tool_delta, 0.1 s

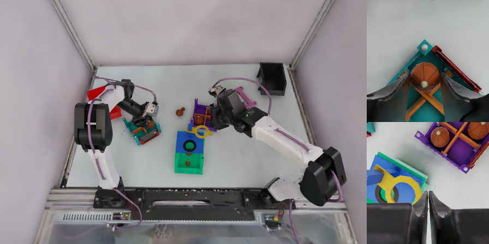R 96 794 452, -41 73 54, 89 19 42, 1. L -181 895 510, 67 73 -14, -21 1 -98, 38. Camera 968, -2 87 50, 100 3 0

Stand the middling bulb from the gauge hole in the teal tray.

R500500500500500500501 L501499498500499500462
